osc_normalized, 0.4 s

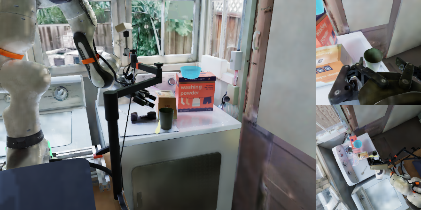R 198 -551 146, -34 -83 -44, -92 40 -5, 88. Camera -921 -194 565, 89 -30 -34, -32 -95 0

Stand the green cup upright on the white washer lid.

[-0.018, -0.077, -0.052, -0.010, 0.049, 0.062, -1.00]
